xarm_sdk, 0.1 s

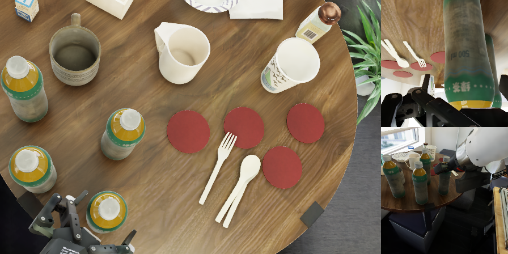R 476 155 142, 54 -48 -69, 66 75 -1, 89. Camera 446 202 848, 22 -24 -95, -6 -97 24
arm.set_servo_cartesian([475.7, 155.0, 142.3, -179.3, 46.2, 139.1])
arm.set_gripper_position(850)

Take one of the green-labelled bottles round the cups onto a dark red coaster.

arm.set_servo_cartesian([482.4, 152.0, 131.2, -179.8, 45.8, 139.0])
